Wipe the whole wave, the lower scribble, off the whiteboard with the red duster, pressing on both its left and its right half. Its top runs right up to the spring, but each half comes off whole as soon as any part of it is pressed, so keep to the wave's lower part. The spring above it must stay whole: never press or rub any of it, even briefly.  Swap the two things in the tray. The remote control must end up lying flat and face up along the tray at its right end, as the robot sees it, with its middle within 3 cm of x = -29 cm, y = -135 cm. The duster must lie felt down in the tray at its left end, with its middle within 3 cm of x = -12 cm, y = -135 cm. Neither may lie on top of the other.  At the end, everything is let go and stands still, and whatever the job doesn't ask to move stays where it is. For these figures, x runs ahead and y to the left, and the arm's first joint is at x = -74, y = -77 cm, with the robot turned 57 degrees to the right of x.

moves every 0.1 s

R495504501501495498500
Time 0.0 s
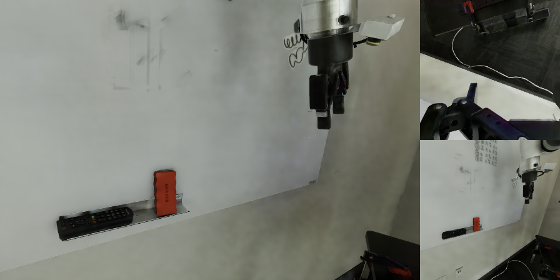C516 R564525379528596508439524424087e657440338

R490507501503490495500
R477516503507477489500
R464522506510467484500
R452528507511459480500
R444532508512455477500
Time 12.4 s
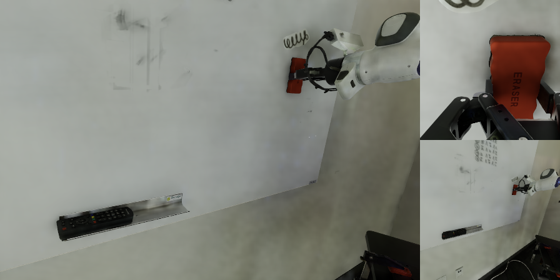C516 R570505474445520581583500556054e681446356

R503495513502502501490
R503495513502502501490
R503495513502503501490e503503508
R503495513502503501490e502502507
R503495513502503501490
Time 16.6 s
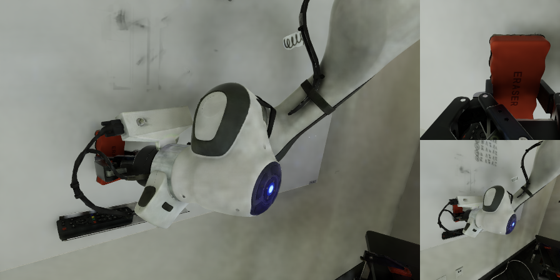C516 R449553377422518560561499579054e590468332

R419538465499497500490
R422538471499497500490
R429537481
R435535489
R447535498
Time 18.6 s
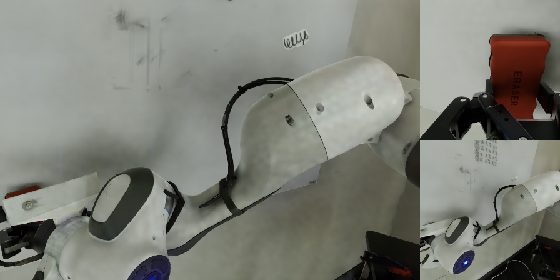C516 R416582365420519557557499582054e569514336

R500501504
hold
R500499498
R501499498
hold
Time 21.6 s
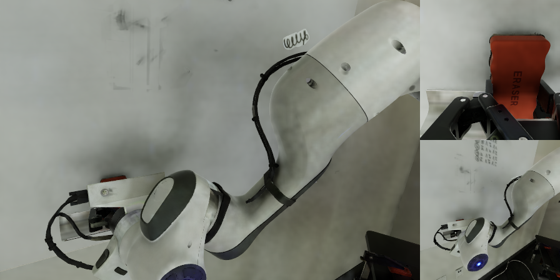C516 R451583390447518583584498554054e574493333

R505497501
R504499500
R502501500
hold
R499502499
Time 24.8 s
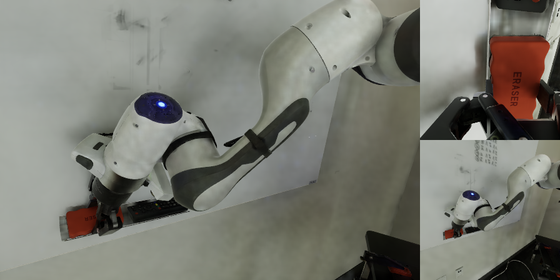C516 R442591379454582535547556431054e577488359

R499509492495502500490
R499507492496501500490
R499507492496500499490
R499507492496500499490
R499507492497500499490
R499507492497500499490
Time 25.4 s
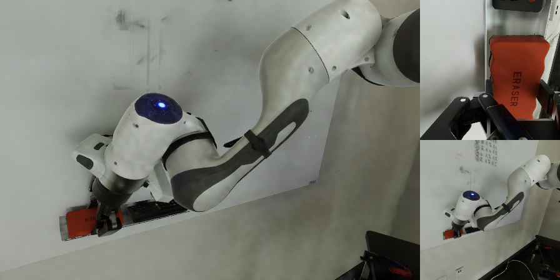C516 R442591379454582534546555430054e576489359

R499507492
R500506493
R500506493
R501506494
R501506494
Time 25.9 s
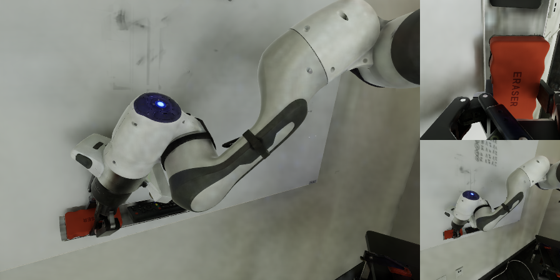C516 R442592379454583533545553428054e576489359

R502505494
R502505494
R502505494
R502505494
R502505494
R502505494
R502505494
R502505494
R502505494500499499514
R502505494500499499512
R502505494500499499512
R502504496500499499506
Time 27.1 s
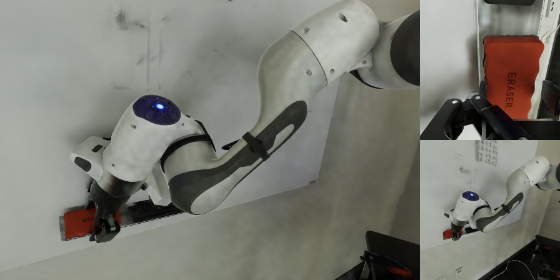C516 R442593378455583532545553428066e576490359

hold
hold
hold
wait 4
R501499500502500501500
R501496500505500503500
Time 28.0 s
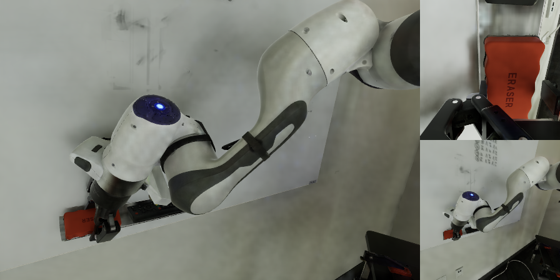C516 R442593378455583532546553429065e576490359

R501491502511500507500
R500487504515501510500
R500484506517501512500
R500481508516502512500
R504477507512502511500
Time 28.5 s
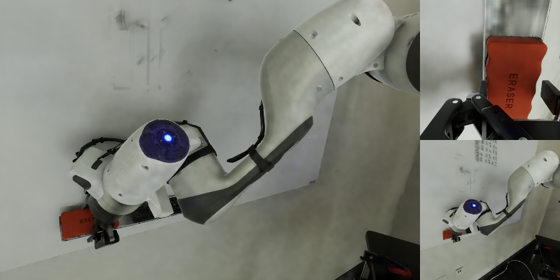C516 R440592377447573544542567439065e575490350

R508472505509502509500
R517463499505502507500
R526454494503502505500
R533447490502502504500
R539443489501503504500
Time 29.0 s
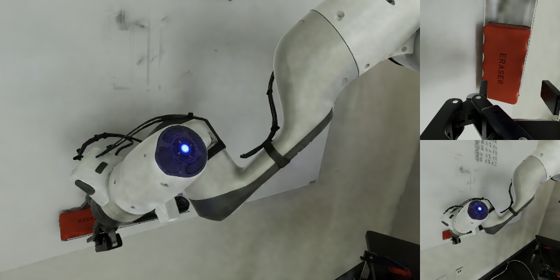C516 R444585369443566548539574445065e578483342

R537449495501503503500
R534456501502504503500
R526467510502505502500
R519475516502505502500
R513480519503505503500
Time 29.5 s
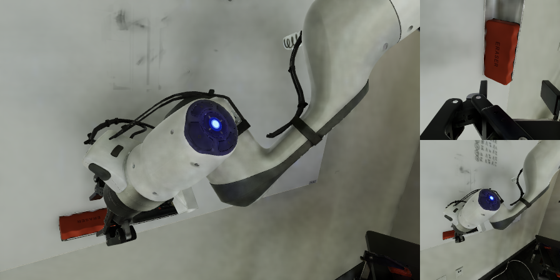C516 R451577364443567547540573444065e585472340

R509481520503505503500
R507481519503504503500
R505480518503504504500
R505481515502504503500
R504487510501503502500
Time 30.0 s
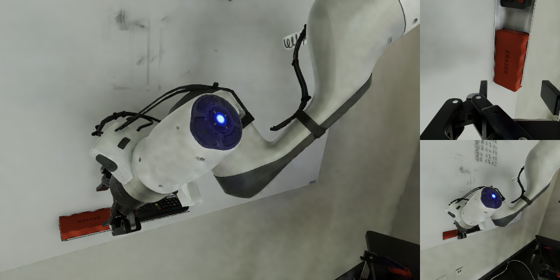C516 R453574368443565550537575445065e586471340

R503493504
hold
R500503499
R499503499
R498503499
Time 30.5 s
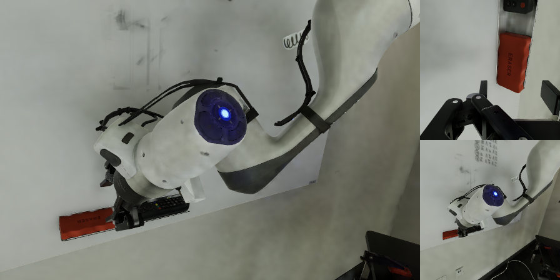C516 R454572369443565551535575444065e587469340

R497502500
R497501500
R497501500
R497501500
R497501500
R497501500
R497501500
R497501500
R497501500
R498501500
R498500501
hold
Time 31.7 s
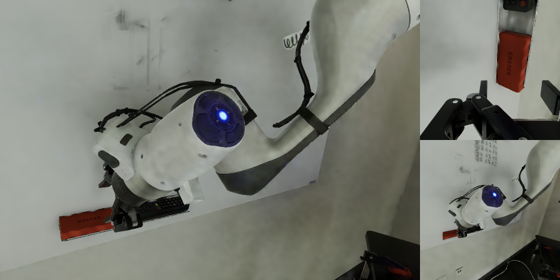C516 R453572368443564551535575445065e587470340

hold
hold
hold
hold
hold
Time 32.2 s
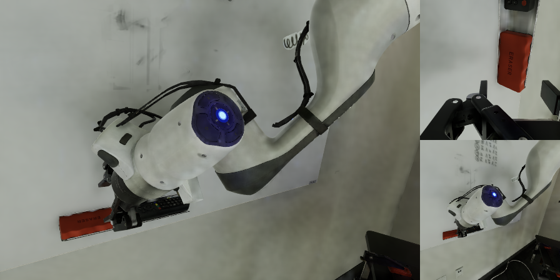C516 R453572369443564551535575445065e587470340

done
